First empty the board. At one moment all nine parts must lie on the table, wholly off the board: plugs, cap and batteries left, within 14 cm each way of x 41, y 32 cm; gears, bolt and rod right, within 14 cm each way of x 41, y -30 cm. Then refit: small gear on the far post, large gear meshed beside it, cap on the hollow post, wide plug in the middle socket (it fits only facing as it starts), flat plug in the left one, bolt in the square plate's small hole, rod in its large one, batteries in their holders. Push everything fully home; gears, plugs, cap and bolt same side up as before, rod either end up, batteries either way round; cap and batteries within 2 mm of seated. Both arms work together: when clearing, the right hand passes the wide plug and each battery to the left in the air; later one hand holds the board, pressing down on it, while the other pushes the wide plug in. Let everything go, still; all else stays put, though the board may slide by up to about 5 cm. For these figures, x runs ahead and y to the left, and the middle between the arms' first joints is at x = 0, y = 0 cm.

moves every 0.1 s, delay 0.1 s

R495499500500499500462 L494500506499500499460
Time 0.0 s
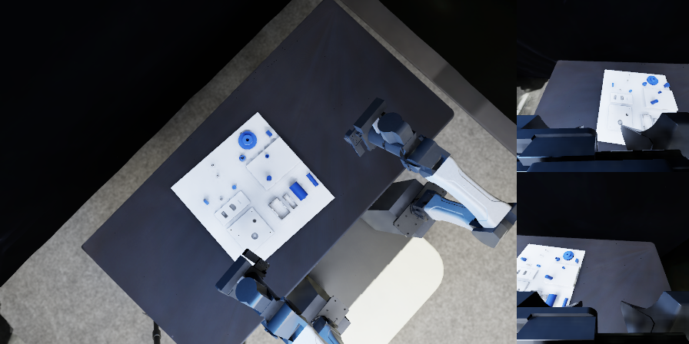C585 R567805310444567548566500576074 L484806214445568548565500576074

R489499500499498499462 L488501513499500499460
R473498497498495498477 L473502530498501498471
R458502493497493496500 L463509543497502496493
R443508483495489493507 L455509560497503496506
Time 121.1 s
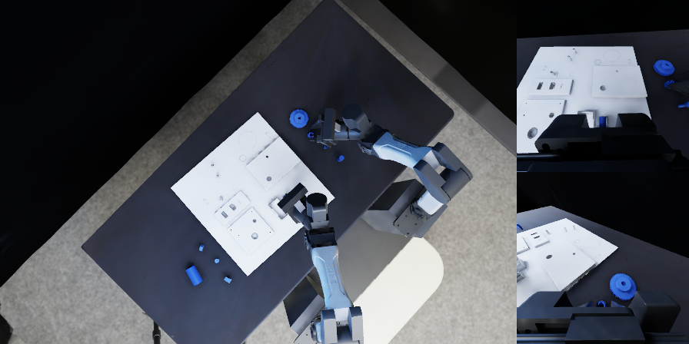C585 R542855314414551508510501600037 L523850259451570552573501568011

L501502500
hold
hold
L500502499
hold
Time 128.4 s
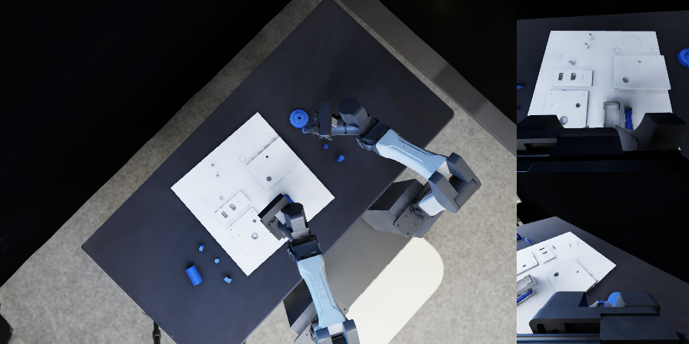C585 R533837315413549506507499600012 L512848244459582541572501569052

R423501484499499500490 L431485460503513502500
R418499478499499501490 L429486457503515503500
R415497474499500501490 L428487455504516504500
R416498473499500500490 L426486453504517505500
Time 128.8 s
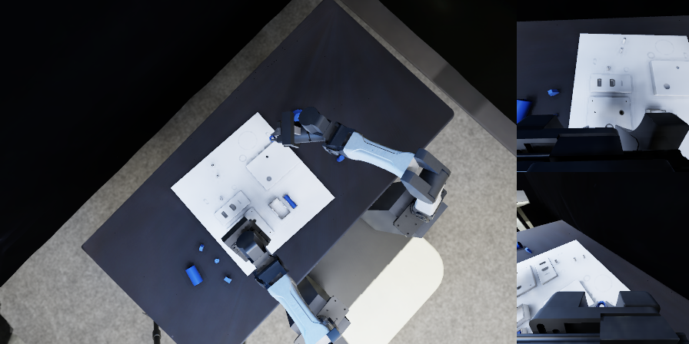C585 R502837305413549499499499600012 L485848225463583542573498568052

R417499473499500500490 L424486454504518505500
R425504474499501500490 L426485456504518505500
R432507476499501499490 L429485457504518507500
R450515481499501498490 L441487465504516508500
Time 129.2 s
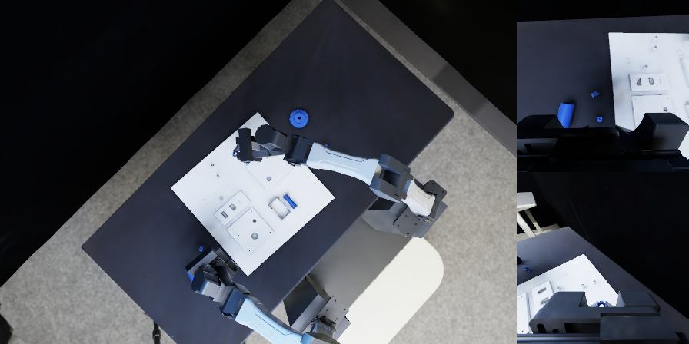C585 R475837293414550494493500600012 L463848206469583547578494562052

R463520487499501498490 L451490471504514508500
R482523496499502498490 L468494485503512507500
R492523503500503499490 L478497495503509507500
R497516505 L486494501502506507500
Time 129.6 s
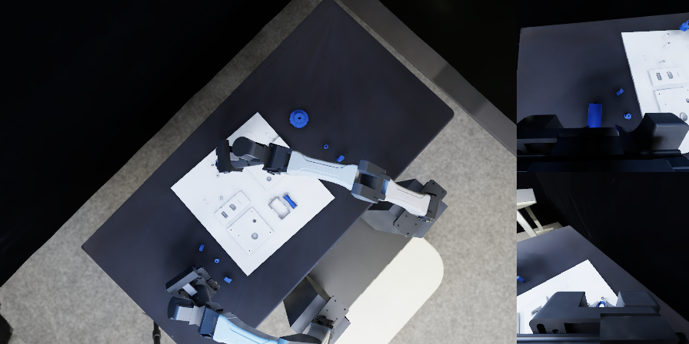C585 R466843289415552493493501600012 L453850198472581551583494555052

R499510505 L487491502502504506500
R501510503 L488490500501502506500
R501510503 L488490500501502505500
R501510502 L488491499501501505500
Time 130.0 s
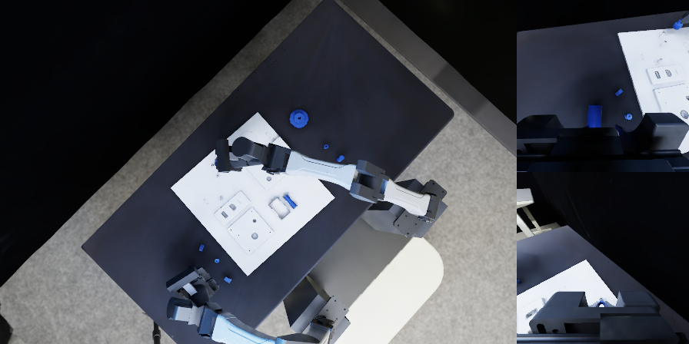C585 R466843289414551494493500600012 L453851198473580553585494553052

R501511502 L488490499501501505500
R501511502 L489491499501501505500
R502510501 L491492499500500504500
R502508501 L495495500
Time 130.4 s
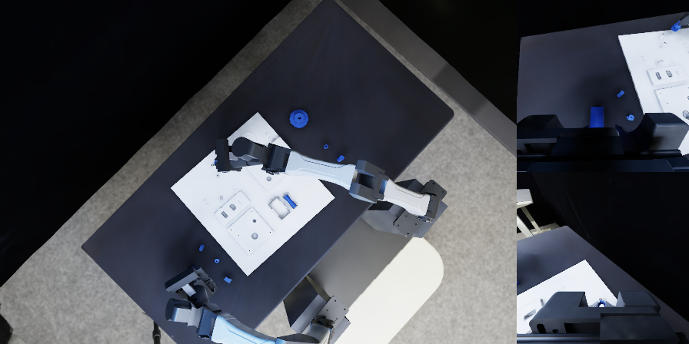C585 R465844289414551495494500600012 L451849198471579554585497552052

R502505501 L497497500
R502503501 L499498500
R501502500
hold
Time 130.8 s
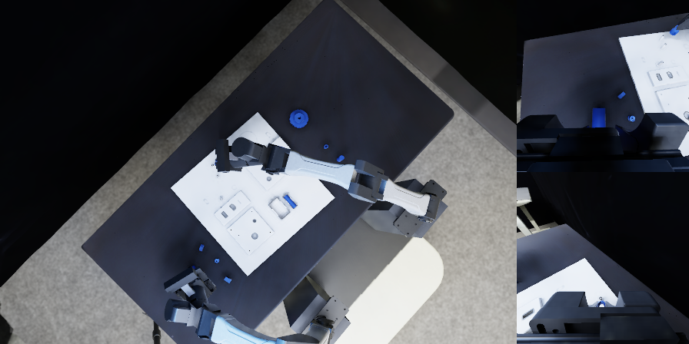C585 R466845289414552495495501600012 L450849198470579554586497552052

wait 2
R495500501 L496503501
R491499501500500502490 L493508503500499499500
R487499498500500502490 L494516504
R486495496500500502490 L498526504499499496500
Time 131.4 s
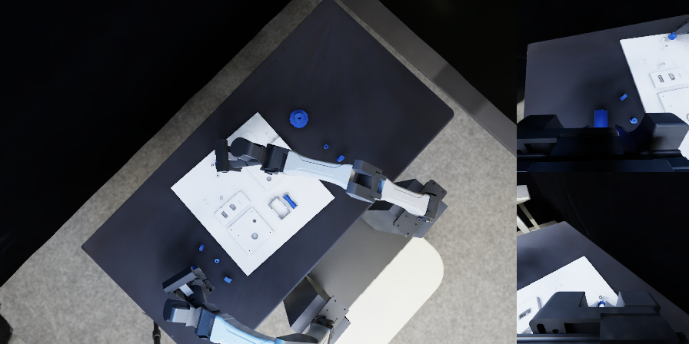C585 R465850290416553495495502600012 L447849199468578554586499552052

R488488496 L501526504499499496500
R490483495501500503490 L502523504499499497500
R492483496501499503490 L503516503
R492483496501499504490 L507514502499499497500
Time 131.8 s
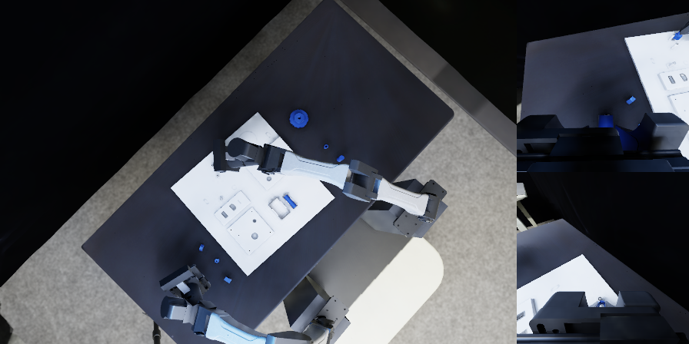C585 R464851290416555495496502600012 L445853200467577554585500552052

R492484496501499504490 L510514501499499496500
R492484496501499504490 L511514501499499495500
R492484496501499504490 L513515501498500494500
R492484496501499504490 L513515501498500495500
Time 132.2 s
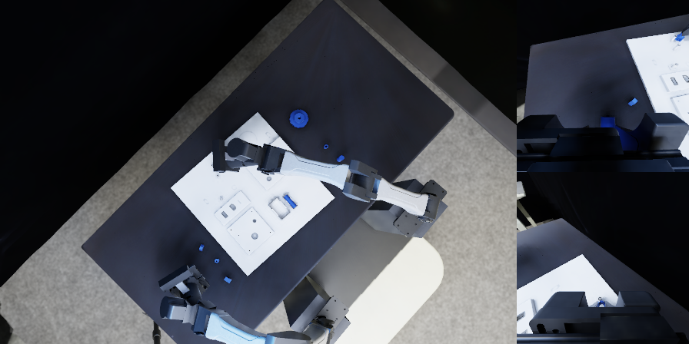C585 R464851290417555496496502600012 L444853200466577554585501553052

R493485497501499504490 L512514501498500495500
R493485497501499505490 L511511500499500496500
R494486497501499504490 L506507500
R494487497501499504490 L504503500
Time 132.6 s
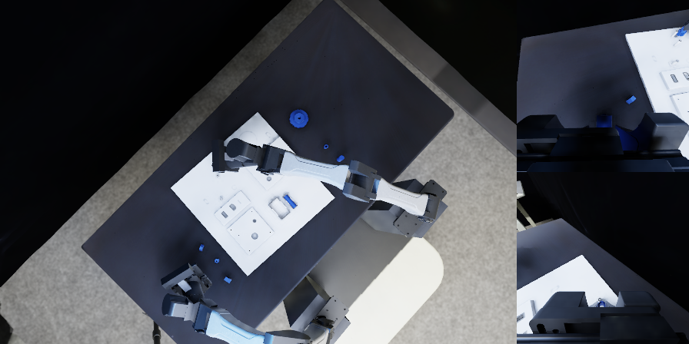C585 R463849290416554497496501600012 L446856200468578553585498553052

R498491497
R506505499499500497490
R510512505499501495490
R510511506499501495490
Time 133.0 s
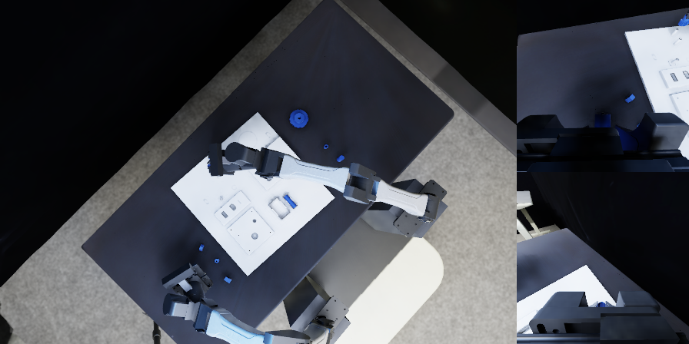C585 R460845287413549495494499600012 L447856200469579553585498553052

R508509505499500497490
R506506505
R504502505
R501495504
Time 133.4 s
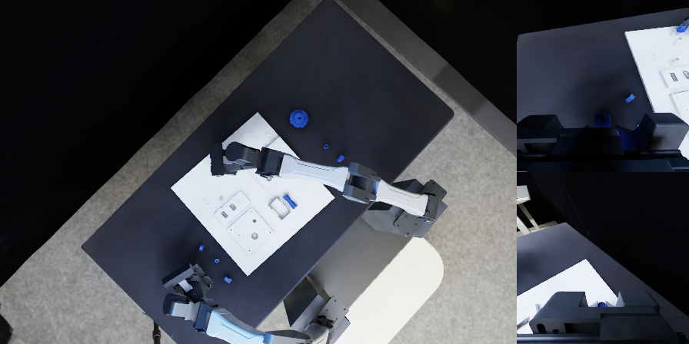C585 R462848287415552495494501600012 L447857200469579553585498553052

R500495502
R500495502
R500495502
R500495502
R500495502
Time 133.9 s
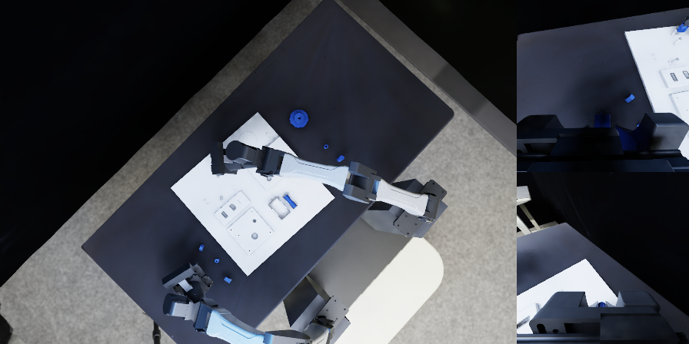C585 R462848288415552495494501600012 L447857200469579553585498553052

R499496501
R499497499
R499498498
R499499498
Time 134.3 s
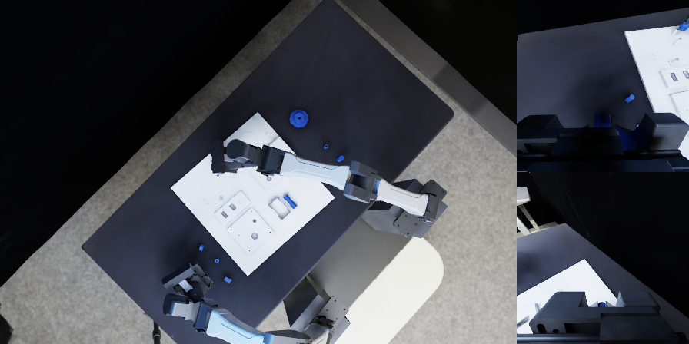C585 R462847288415552495495501600012 L447857200469579553585498553052

R499499498
R499500498
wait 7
R500497501
R500494500
R500492500
R499490500500500502490
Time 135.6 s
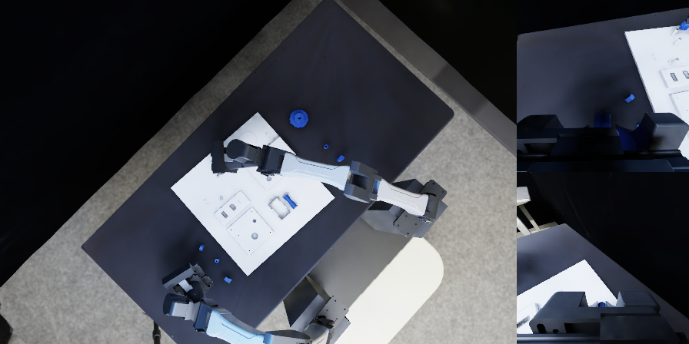C585 R463848288415553495495501600012 L447857200469579553585498553052

R498488500500500504490
R498488500500500506490
R500493499499501505490
R502499498499500504490
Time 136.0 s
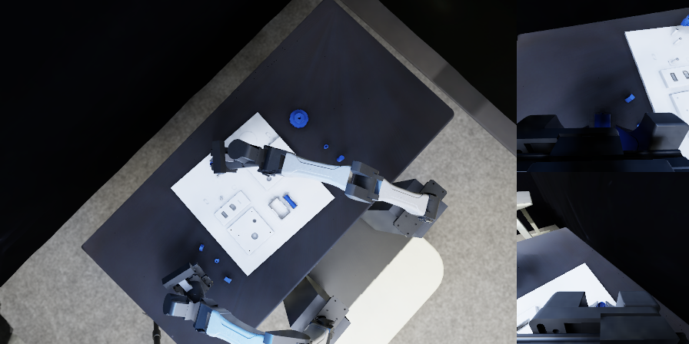C585 R461844289412547496495499600012 L447857200469579553585498553052

R503504498498500503490
R503505498497500503490
R503504497497500504490
R502502497497500505490
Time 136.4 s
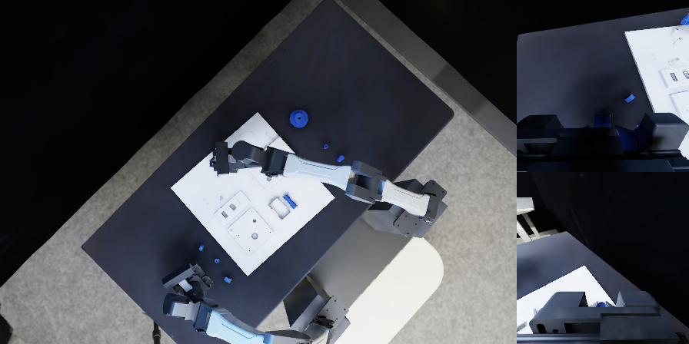C585 R461845289409541497495498600012 L447857200469579553585498553052

R503501497496500505490
R503501497496499505490
R503503497496499505490
R503504497496499505490
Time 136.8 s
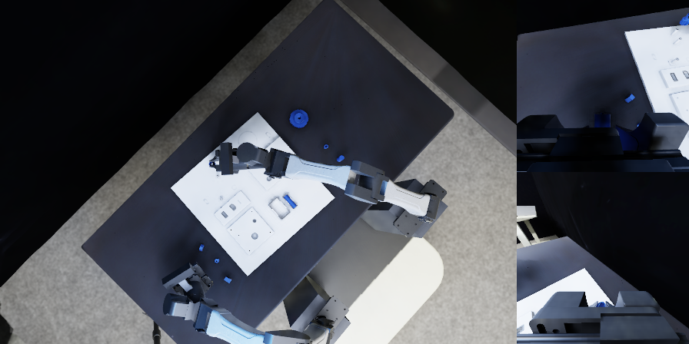C585 R461844288406534497496497600012 L447857200469579553585498553052

R503505498496499504490
R504505499496499503490
R503503499496499503490
R503503499496499503490
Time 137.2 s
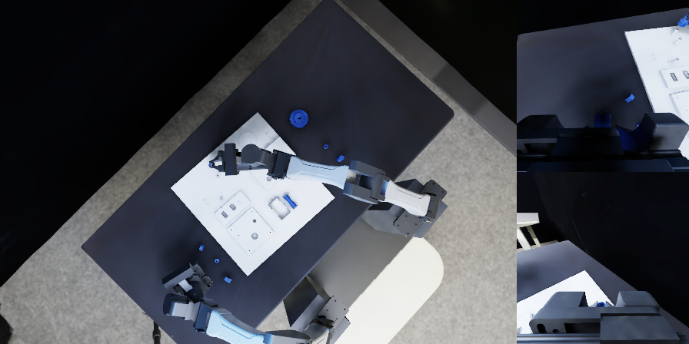C585 R461845288404528497496498600012 L447857200469579553585498553052

R503503499496499503490
R503504499497498503490
R503504499497498501490
R503504499497498500490
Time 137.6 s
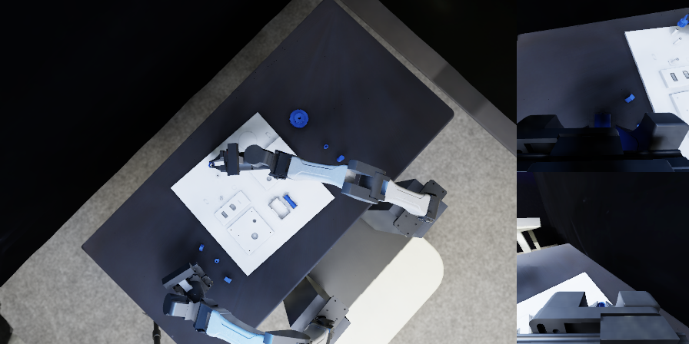C585 R461845288403524497496498600012 L447857200469579553585498553052

R503504499497499499490
R503504498497499499490
R503504498497499499490
R502502499
